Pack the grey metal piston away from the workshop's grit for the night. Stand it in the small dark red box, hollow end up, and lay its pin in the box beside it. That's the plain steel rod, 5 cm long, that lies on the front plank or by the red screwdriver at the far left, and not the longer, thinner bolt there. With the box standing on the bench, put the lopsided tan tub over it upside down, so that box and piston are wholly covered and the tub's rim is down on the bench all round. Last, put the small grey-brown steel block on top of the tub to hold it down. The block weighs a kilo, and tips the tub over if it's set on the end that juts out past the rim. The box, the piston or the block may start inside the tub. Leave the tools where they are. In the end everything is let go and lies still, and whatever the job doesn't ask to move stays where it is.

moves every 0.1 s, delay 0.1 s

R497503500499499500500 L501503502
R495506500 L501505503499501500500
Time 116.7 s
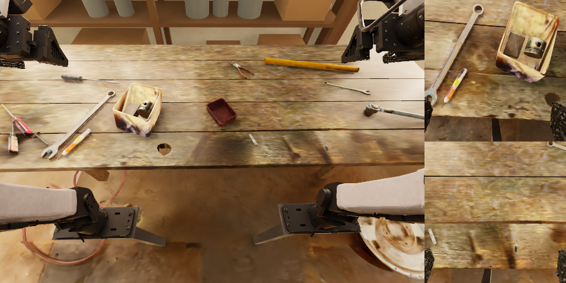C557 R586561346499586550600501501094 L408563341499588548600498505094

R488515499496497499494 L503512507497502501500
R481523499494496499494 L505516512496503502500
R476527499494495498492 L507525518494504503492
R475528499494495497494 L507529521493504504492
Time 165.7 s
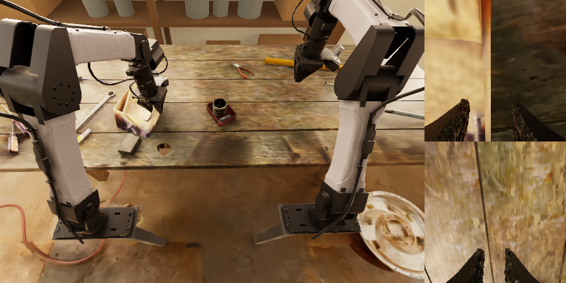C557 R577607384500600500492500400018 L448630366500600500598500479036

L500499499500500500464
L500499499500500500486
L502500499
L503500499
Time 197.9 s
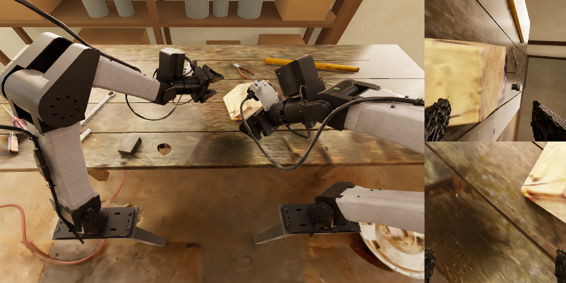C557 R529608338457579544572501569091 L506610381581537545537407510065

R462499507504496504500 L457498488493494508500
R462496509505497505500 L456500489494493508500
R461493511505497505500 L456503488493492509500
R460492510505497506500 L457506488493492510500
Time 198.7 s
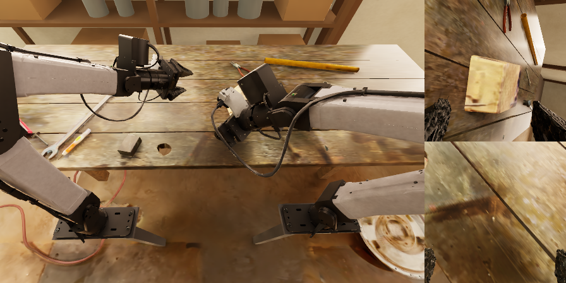C557 R508613336451579537562501578091 L476602377565551556546415524065

R458495508505496506500 L455508486492492509500
R459495508504496506500 L455508486491492509500
R459496507504496506500 L455508486491492509500
R458496506504496506500 L456508485491492509500
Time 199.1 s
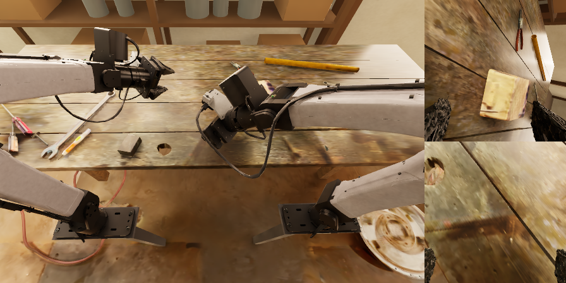C557 R499613336449578535558501582091 L463600375556556561549418531065

R458497505504496506500 L456507485491492509500
R457497505504496506500 L456506485491492509500
R458498505503496505500 L457505486491492509500
R458498505503496505500 L457503487492492509500
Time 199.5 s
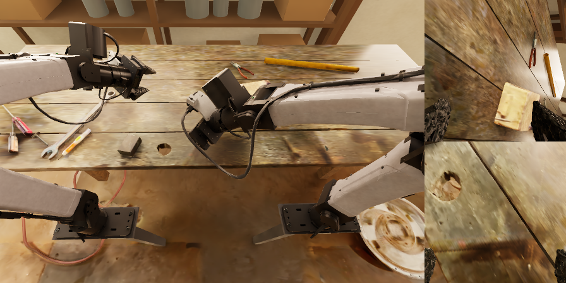C557 R488615335445577532552501585091 L447600372543564563552425541065

R458498505503496505500 L457499488493492509500
R458499503503495505500 L457494490494492508500
R458500502503495505500 L457492491494493508500
R458501502503495505500 L457492491494493508500
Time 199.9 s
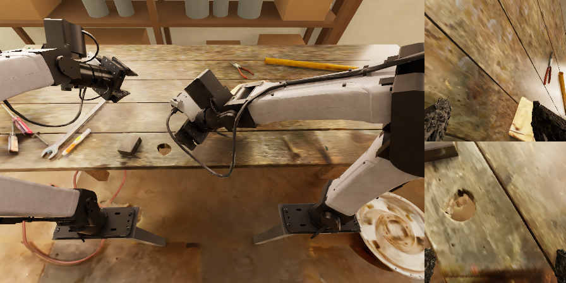C557 R479615335443577530548501588091 L434599369533570564553431549065

R457502501503494505500 L458493490494493508500
R457502501503494505500 L458494488494493508500
R457502500502494505500 L458493488494493508500
R457502500502493505500 L458492489494492508500
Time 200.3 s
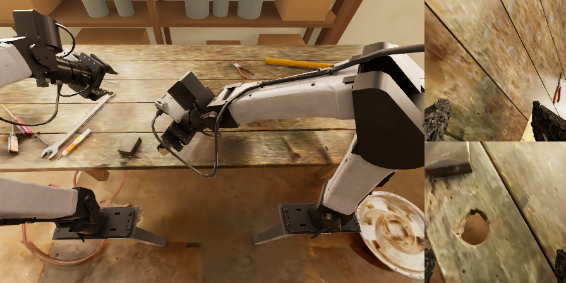C557 R467616335441576528543501590091 L417596367519575564553437557065

R457502499502493505500 L458492490494492508500
R458504498502492504500 L458493489494492508500
R458505496502492504500 L458494489493492507500
R458507494501491504500 L458496489493492507500
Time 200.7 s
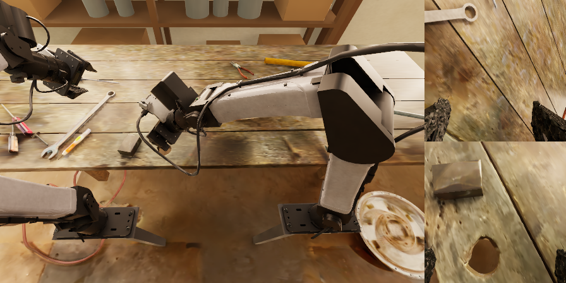C557 R458616336438574527540500592091 L405593365508577564552442563065

R459508493501491503500 L458496490492493507500
R463509492500491503500 L460500491492493506500
R468510492500492502500 L465504493492494505500
R474511492499492501500 L471507494492495503500
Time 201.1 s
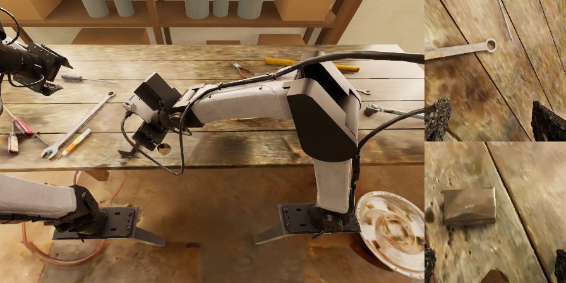C557 R447616336435572525535499594091 L391588362496578563550447569065

R482511493499494500500 L483508496492497501500
R485512492498494500500 L486507498493498501500
R488513491498495499500 L487507498494498501500
R487514491498495499500 L485507498494497501500
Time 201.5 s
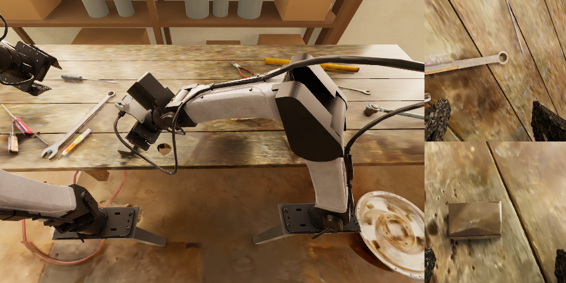C557 R443616336433570524532499595091 L385588361491579560550451572065

R487514491498495499500 L486507498495497500500
R488514491498495499500 L488506499495498500500
R490514492498495499500 L491507500495498499500
R490514492498495499500 L491507500495498499500
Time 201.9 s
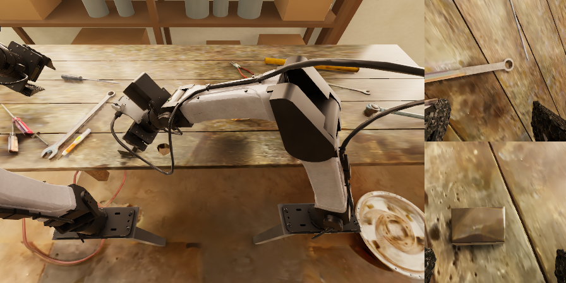C557 R441616335433570523531499595091 L381587360487580559549453574065

R490514491498495499500 L490507500495498499500
R489514491498495499500 L490507499495498499500
R491514491498495499500 L493507500495499499500
R492514492498495499500 L496508501495499499500
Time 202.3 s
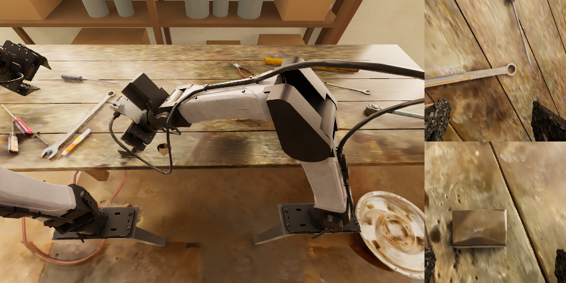C557 R439617335433570522530499595091 L378587360485580558548454575065

R494514492498496499500 L498509501496500498500
R494513492498496499500 L498509502496500498500
R494513493498496499500 L499509502496500498500
R494513493498496499500 L499509502496500498500
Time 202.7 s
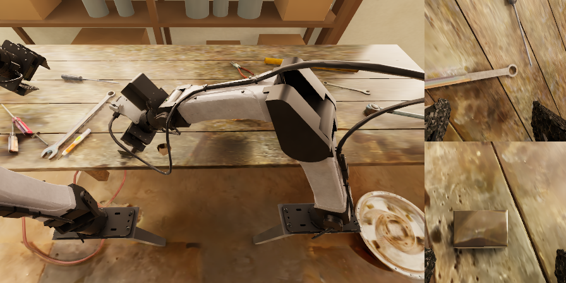C557 R439617335433570522529499596091 L378587360485580558548455575065

R495512493498497499500 L499508501496500498500
R496507495 L500504500
R497501497
R498497500
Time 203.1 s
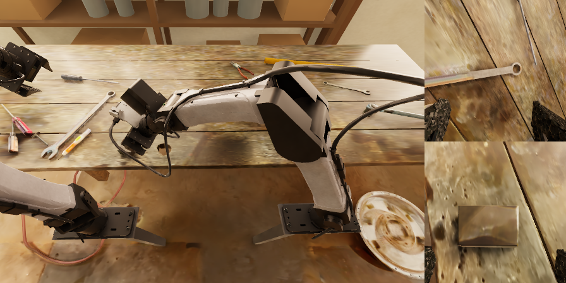C557 R438621333433572518527500596091 L378589360486582555547457577065

R499497501
R500498501
R500499502
R500499502
hold
hold
R500498501
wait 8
R498502501
R496505502
R490514502
R485523502
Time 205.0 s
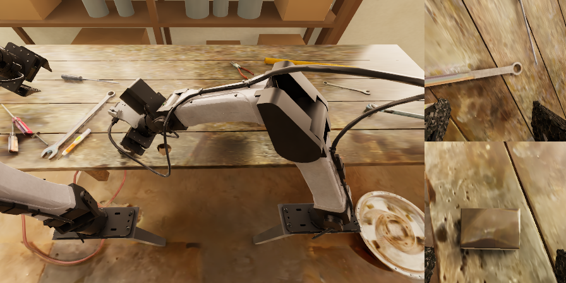C557 R437620333433571518526500596091 L378589360486583554547457577065

R483531502
R484530501
R485523501
R487511501502501503500
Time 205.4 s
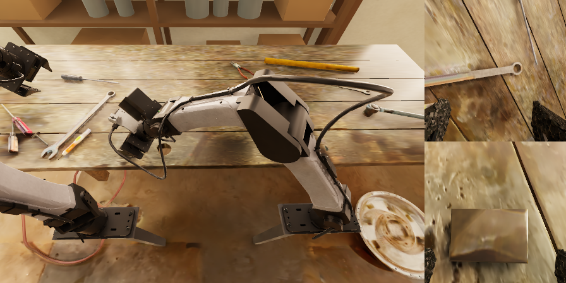C557 R434629334434573517526501597091 L378589360486583554547457577065

R487507502502501504500
R488507502502501504500
R489510502501501503500
R490513502
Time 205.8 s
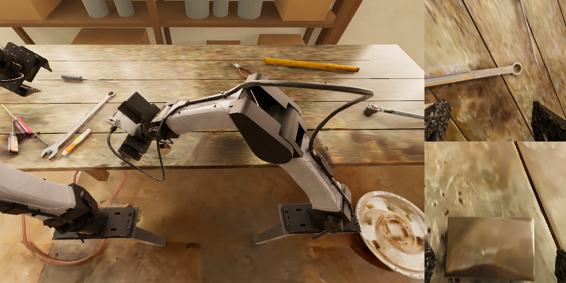C557 R431631334433572517525500597091 L378589360486583554547457577065

R491512501
R491511501
R491510501
R492508500
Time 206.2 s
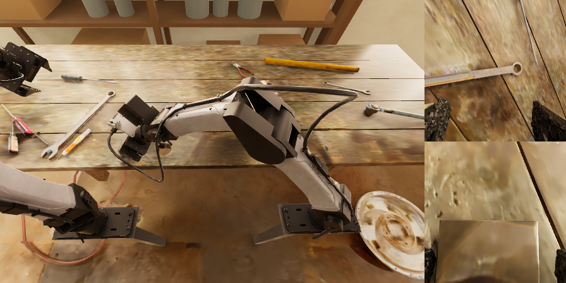C557 R430634335433572517525500597091 L378589360486583554547457577065

R494506500
R495505499
R496504500
R496504500
R496504499
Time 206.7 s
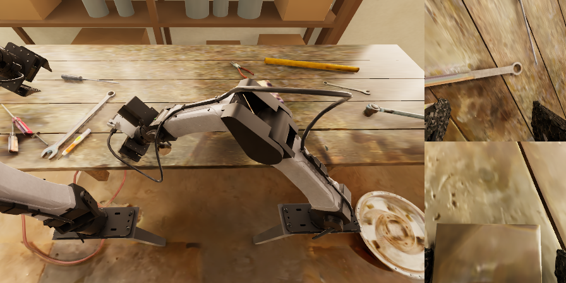C557 R429635335432572518525500597091 L378589360486583554547457577065

R497504499
R498504499
R499502501
R500501502
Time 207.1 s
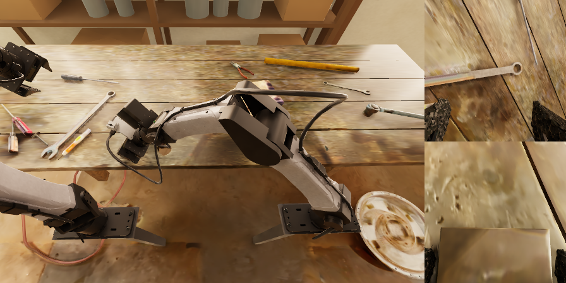C557 R428636334431571517525501597091 L378589360486583554547457577065

R501500502
R501500502
hold
hold
